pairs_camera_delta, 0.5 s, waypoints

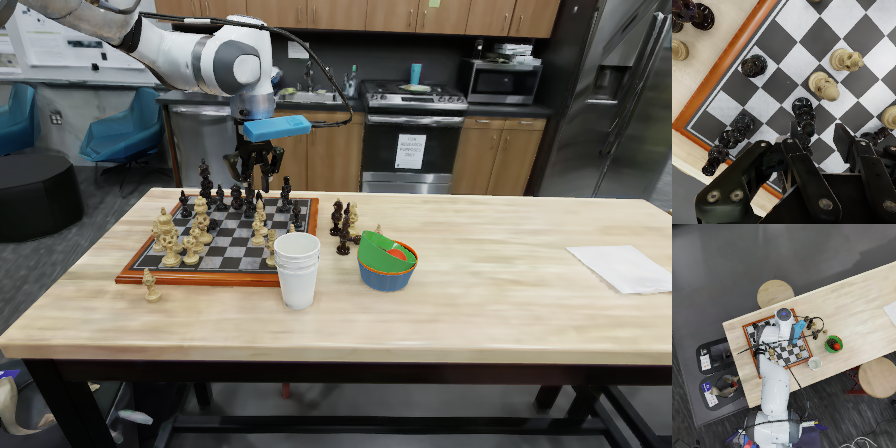R -180 -78 843, -4 88 48, -76 28 -58, 40. Camera 467, 3 -87 -49

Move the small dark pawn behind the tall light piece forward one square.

position x=+1 y=+39 z=+26 rotation rx=+0.9 ry=+0.2 rz=-0.4
